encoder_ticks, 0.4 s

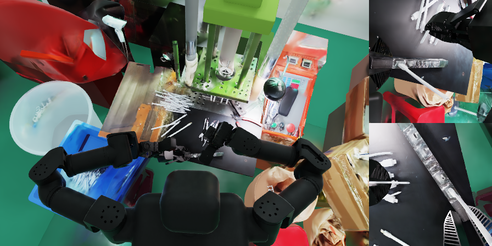R joints -61 -52 71 -135 33 17 87, 375 -89 25, 27 14 -95, 46 85 26, 1. L joints -74 67 -88 -140 61 35 -16, 292 12 23, 4 -76 -64, -100 -6 0, 17. Camera 2 2 1146, 37 2 -93, 0 -100 -2
1350,1455,2852,510,2421,2237,3043,1,1205,2815,1044,450,2740,2444,1868,17

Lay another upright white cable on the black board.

1348,1454,2855,508,2421,2238,3043,29,1205,2815,1044,450,2740,2444,1868,0
